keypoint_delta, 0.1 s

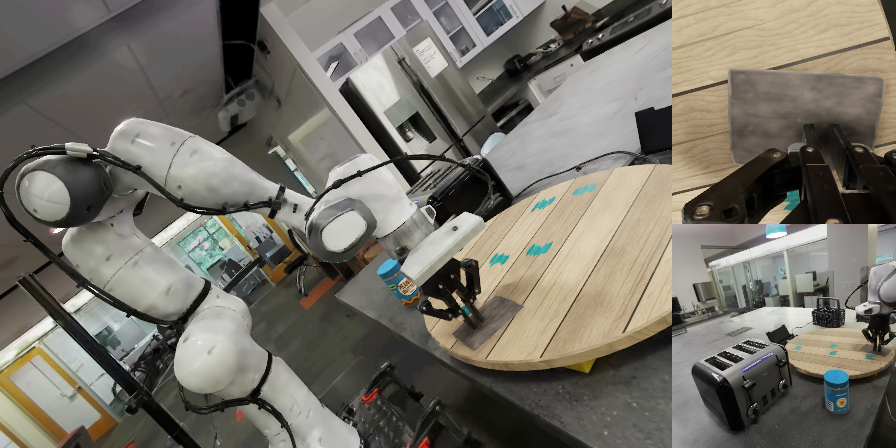R 15 362 560, 2 100 -4, -97 1 -23, 15. Camera 432, -12 15 98, 78 62 0

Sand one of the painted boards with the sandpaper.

R523502508491501500500500503
